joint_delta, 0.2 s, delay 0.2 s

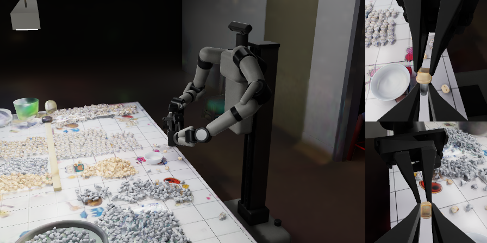R joints -5 38 -43 -127 15 20 -24, 378 114 149, 26 92 -30, 96 -27 0, 12. L joints -35 65 -58 -92 35 -28 -59, 383 141 132, -4 -90 -44, -99 8 -7, 9. Camera 887 1715 825, -31 -89 -34, -95 33 0

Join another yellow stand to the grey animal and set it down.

R498500498500504514501488 L500499501501500499500521
